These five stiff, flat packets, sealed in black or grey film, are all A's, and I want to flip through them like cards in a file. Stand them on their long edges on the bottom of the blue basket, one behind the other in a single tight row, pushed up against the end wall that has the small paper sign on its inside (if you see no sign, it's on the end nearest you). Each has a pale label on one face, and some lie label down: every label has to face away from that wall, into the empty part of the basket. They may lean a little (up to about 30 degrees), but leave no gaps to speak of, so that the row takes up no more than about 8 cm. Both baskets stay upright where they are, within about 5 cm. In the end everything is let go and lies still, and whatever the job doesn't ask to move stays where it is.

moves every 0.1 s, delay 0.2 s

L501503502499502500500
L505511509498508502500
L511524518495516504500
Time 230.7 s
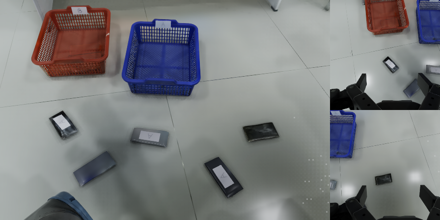C553 R591576346499588548600501499088 L412577344503588548600499497087

L520539527493525506500
L531552533491532508500
L544564536490539509500
L556574535490543511500
L568584529490547511500
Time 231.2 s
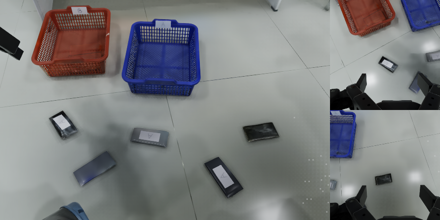C553 R591576346499588548600501499088 L421592354510592537593505464087

L579589520490548512500
L585591508490549512500
L586589496491548512500
L580585485492545511500
L572576477494540510500
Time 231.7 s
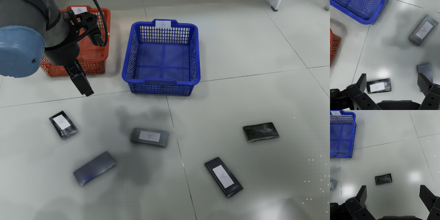C553 R591576346499588548600501499088 L450626365512598515549507413087

L559564474495534508500
L543548476496526506500
L526530484497516504500
L511513493499507502500
L503503499
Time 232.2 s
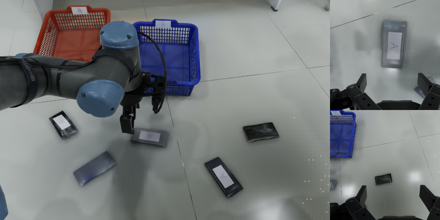C553 R591576346499588548600501499088 L482660355501600500488500401087

hold
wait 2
L500505500500500500490
L500510500500500500490
L500515500500500500491
L500515500
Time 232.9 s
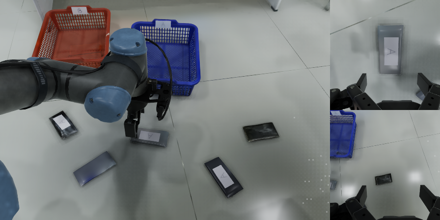C553 R591576346499588548600501499088 L483663354500600500484500401082

L500515500
L500514499
L501514499
L501514499
L501515500
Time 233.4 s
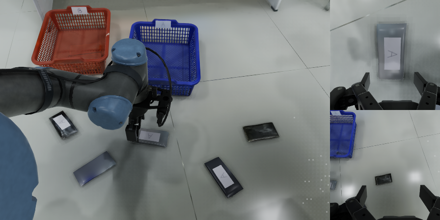C553 R591576346499588548600501499088 L483669354500600500484500401077

L500515500
L500513500
L500511499
L500506499500500500460
L500503499500500500460
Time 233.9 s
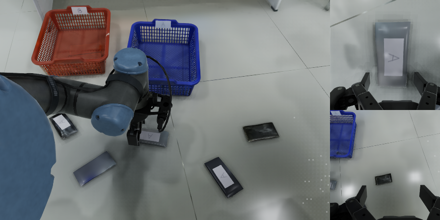C553 R591576346499588548600501499088 L484675354500600500484500401077

L500500500500500500460
L500500500500500500460
L500500500500500500460
L500500500500500500460
L500495500500500500460
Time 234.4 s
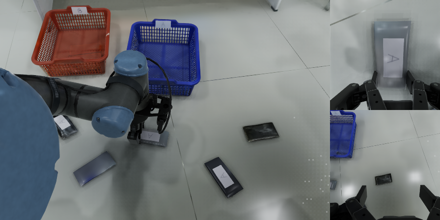C553 R591576346499588548600501499088 L484676354500600500484500401050

L500490500
L500485500
L500484501
L500483501
L500483502
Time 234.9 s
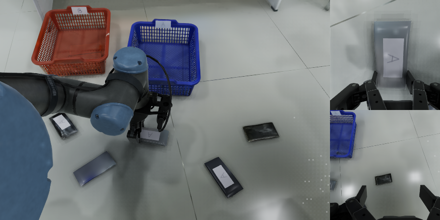C553 R591576346499588548600501499088 L483673354500600499484499401050

L500483502
L500484502
L500484501
L500484501
L500483501
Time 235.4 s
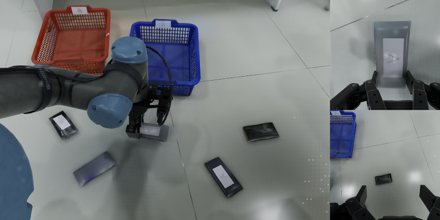C553 R591576346499588548600501499088 L484666354500600499484499401050

L500483501
L500483501
L500484501
L500484502
L500483502
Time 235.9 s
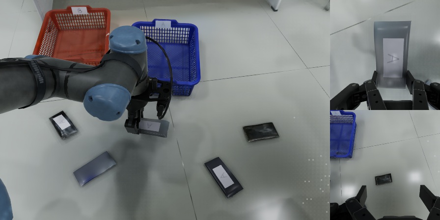C553 R591576346499588548600501499088 L484660354500600499484499401050

L500483501
L500483501
L500484501
L500483502
L500483501
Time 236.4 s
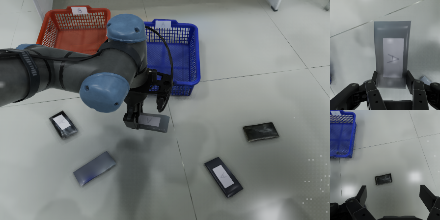C553 R591576346499588548600501499088 L484653354500600499484499401050

L500483501
L500484501
L500484501
L500489501
L500494501
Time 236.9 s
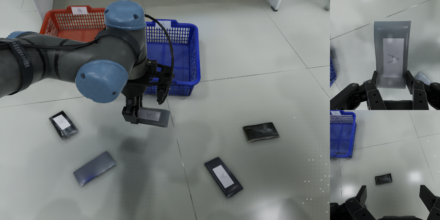C553 R591576346499588548600501499088 L484646354500600499484499401050

hold
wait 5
R498500503
R491499510499499502500
R480498521497498505500
R469497533496498508500
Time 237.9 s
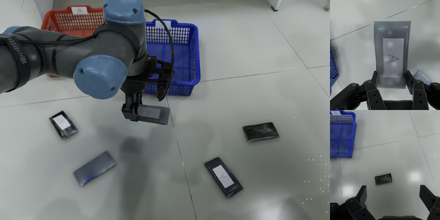C553 R591576346499588548600501499088 L484644354500600500484500401050

R460498544495497510500
R452501554494497512500
R444505563493496513500
R439510570492497514500
R435516575491496515500
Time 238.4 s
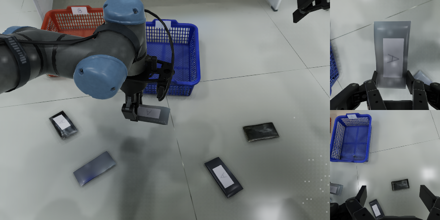C553 R577575361487590542599513503088 L484644354500600500484500401050

R433524578490496517500
R433532579490496517500
R435539578490496517500
R438545575490496517500
R442550570490497517500
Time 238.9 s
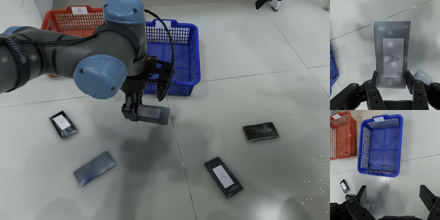C553 R544585398460588526592540505088 L484644354500600500484500401050

R448554563490498516500
R453555555491498514500
R460553547491497513500
R467549538493498511500
R475542530494498509500
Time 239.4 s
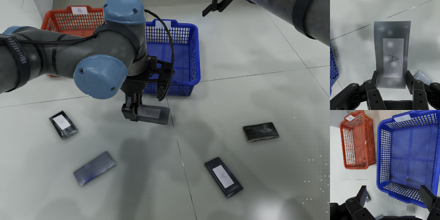C553 R519609427438578510579562501088 L484644354500600500484500401050

R482533521496499507500
R489520513497499504500
R496509505
R499502502
hold
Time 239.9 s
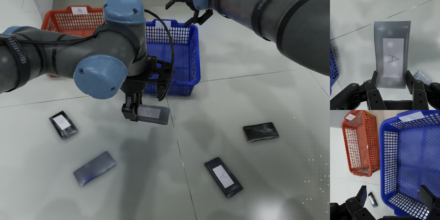C553 R510624438430571503571570497088 L484644354500600500484500401050

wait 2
L501500501500499500490
L504500506499496498490
L508499513498491496490
L513499520497485493490
L516497527496480492490
L519497533495477490490
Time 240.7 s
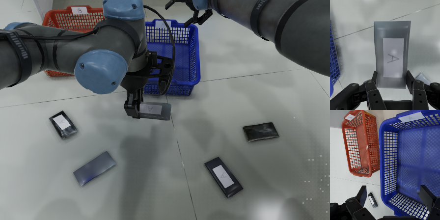C553 R509624438430571503571570497088 L485643357503600499491499400050

L521496539493474489490
L522496544492471487490
L522494548490468487490
L520494552488467486490
L519493554487466486490
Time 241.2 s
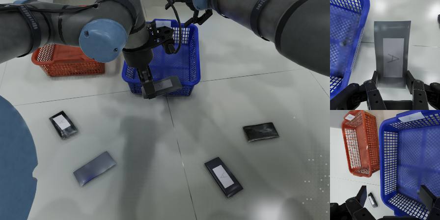C553 R509624438430571503571570497088 L493641372519598495525490404050

L517494556486466486490
L515493555485467486490
L511493556483468486490
L508493554483470486490
L505494551483472487490
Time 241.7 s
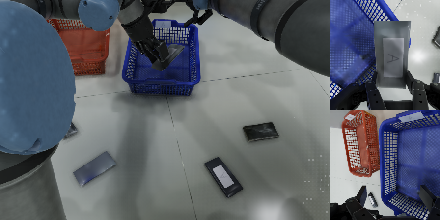C553 R509624438430571503571570497088 L501638396543590493565464433050

L503495547484475488490
L501495542485478489490
L500496537487481490490
L499497530488485492490
L499498522491489494490
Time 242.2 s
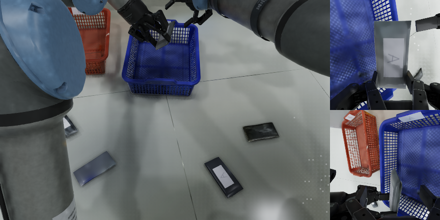C553 R509624438430571503571570497088 L503634421565576495574436480050

L499499513494493496490
L500501506498497498490
L500501502
hold
hold
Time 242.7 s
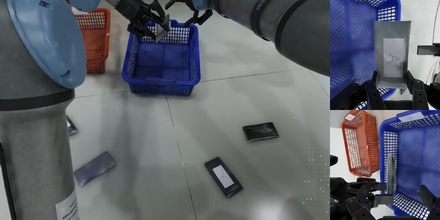C553 R509624438430571503571570497088 L502633429570571497571429497050

hold
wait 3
R497503500500500500460
R493507500500500500460
R490510500500500500460
R490512500500500500474
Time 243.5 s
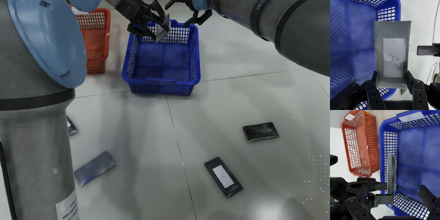C553 R509625438430571503571570497079 L502633429570571497571429497050

R490512500500500500489
R490512500
R490511500
R491510500
R495507500500500500460
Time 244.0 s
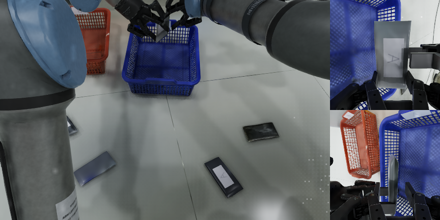C553 R504629438429571503571571497045 L502633429570571497571429497050

R499503500500500500460
R501501500500500500460
R501501499500500500473
R500500499500500500486
R500500499500500500486
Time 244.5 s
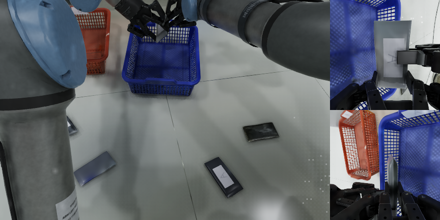C553 R502631438429571503571571497015 L502633429571571497571429497050

R500499500500500500486 L500499500500500500528
L500499500500500500528
L500499500500500500528
L500500501500500500520
L497497501500500500508
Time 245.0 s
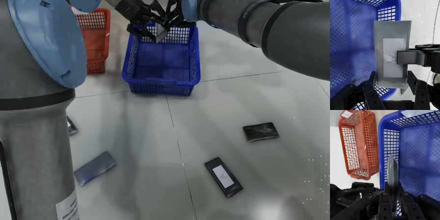C553 R502632438429571503571571497014 L502633428571571497571429497063

L494494501
L493493500
R503496500 L491490501
R506494500 L490489501
R509491500 L488487501
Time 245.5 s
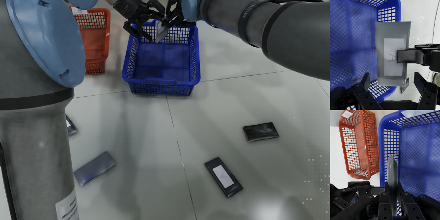C553 R502631438429571503571571497014 L501632428571571496571429497078

R510491500 L488487501
R510491499 L488487501
R509491499 L488488501
R506494500 L492492500
R503498500 L496495500
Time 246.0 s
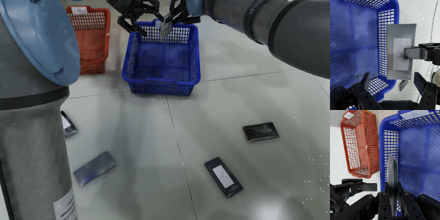C553 R506628438429571503571571497014 L496627429571571496571429497078

L499498500
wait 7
L498500498
L494501491502501502500
L488503480504504505500
L482505469507506507500
L476506459508508509500
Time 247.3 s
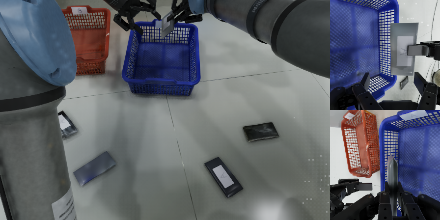C553 R507627438429571503571571497014 L493625427569572497572430496078

L471508449509510511500
L466511439510512514500
L463515431511513515500
L461519424511514516500
L460522419509516516500
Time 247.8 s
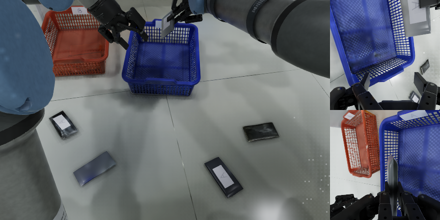C553 R507627438429571503571571497014 L483628408558582498579443478078

L460526415508517517500
L460530413507517517500
L461533413507516517500
L462535414506516517500
L465535418504516516500
